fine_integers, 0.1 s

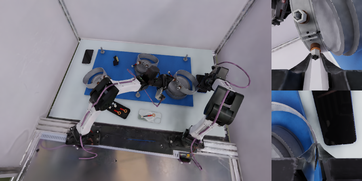R 362 -428 57, 59 4 -81, -35 -89 -30, 5. L 370 -228 118, 9 -91 -41, 16 42 -89, 16. Camera -149 -25 937, 47 3 -88, 3 -100 -1
36192,-42755,5654,-27455,6505,-8775,489,36981,-22818,11818,1316,25017,-16023,1586

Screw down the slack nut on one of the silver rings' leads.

36192,-42755,5654,-27455,6505,-8775,0,36972,-22811,11821,1310,25025,-16010,0
